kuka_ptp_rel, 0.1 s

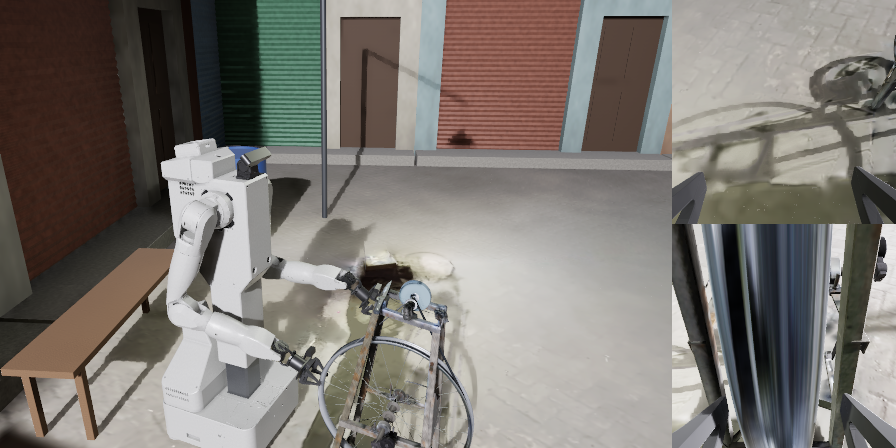R joints 18 -7 16 88 -7 1 -16, 486 -146 537, 93 -2 -36, -2 -100 2, 69. L joints -6 10 -1 -98 -1 41 -1, 593 292 649, 78 10 -61, -1 -98 -19, 89. Torso joints -400. Base. Camera 1213 -1714 1840, -37 86 -34, 92 39 0

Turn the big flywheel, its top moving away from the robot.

R: PTP_REL {A1 -0.71, A2 0.07, A3 0.13, A4 -3.19, A5 0.38, A6 4.18, A7 0.27}
R: GRIP(70.0)
L: GRIP(89.2)
